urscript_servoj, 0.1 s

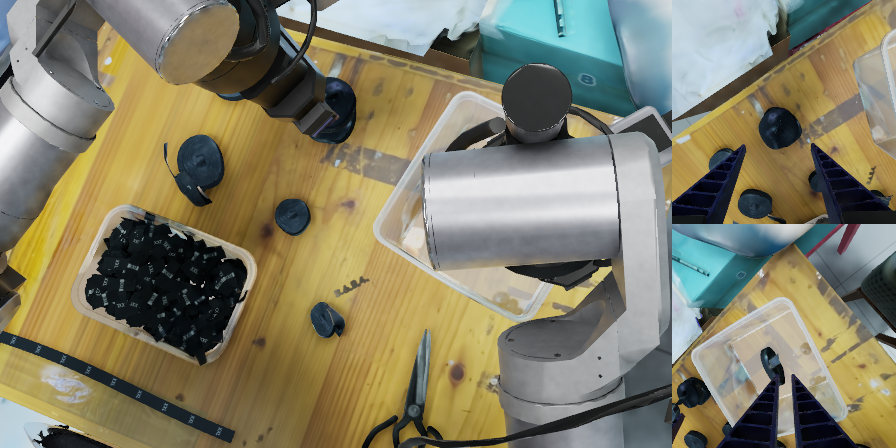R joints -29 -2 12 -104 -6 105 -26, 392 -103 104, 28 3 -96, -63 -75 -21, 15. L joints -39 19 -14 -83 27 91 96, 453 138 77, 23 -15 -96, -53 -85 1, 73. Camera 198 -147 854, 17 26 -95, 35 -92 -19
servoj([-0.5143, -0.0431, 0.2161, -1.8129, -0.0997, 1.8387, -0.4558]) # right
rq_move(218) # right
servoj([-0.6797, 0.3248, -0.2530, -1.4457, 0.4703, 1.5813, 1.6764]) # left
rq_move(75) # left

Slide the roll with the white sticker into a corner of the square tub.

servoj([-0.5512, -0.0668, 0.2220, -1.7769, -0.1489, 1.8593, -0.3902]) # right
rq_move(219) # right
servoj([-0.6803, 0.3254, -0.2536, -1.4448, 0.4703, 1.5808, 1.6764]) # left
rq_move(77) # left
